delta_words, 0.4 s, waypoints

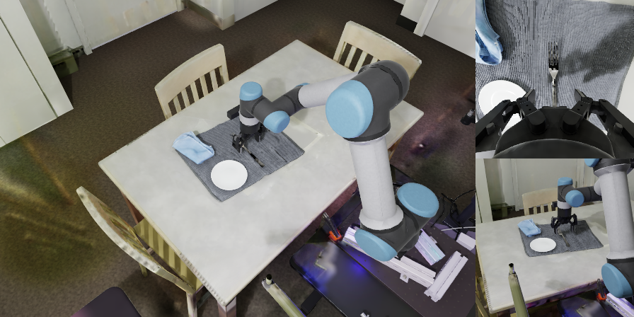R 43 1115 914, 0 100 0, 78 0 63, 85. Camera 1162, 0 80 60, 100 0 0

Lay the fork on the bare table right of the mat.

R down 2 near 1 tipaway 0 close 4
